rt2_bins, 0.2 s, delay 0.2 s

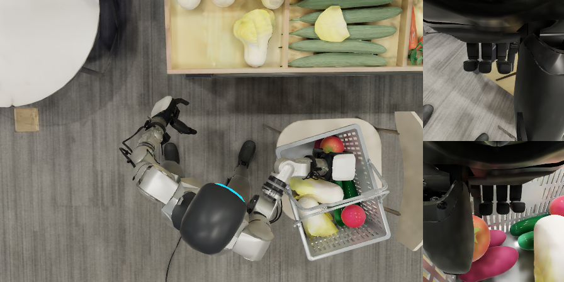R 319 -279 300, 52 13 -84, 45 -88 15, 64, tips -59 67 184, -65 147 190, -53 90 120, -71 98 115, -89 105 108. L 154 192 154, 36 -70 -61, -59 -68 43, 107, tips -27 -42 191, -29 -165 198, -30 -90 129, -51 -94 125, -70 -101 123. Camera 232 105 1731, -7 -2 -100, 54 -84 -2

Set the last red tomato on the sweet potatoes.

0 128 127 127 128 128 128 209 128 128 128 128 128 128 128 128 128 128 128 128 128 128 128 128 128 128 128 128 128 0 128 128 128 128 128 128 128 128 128 128 128 128 128 128 128
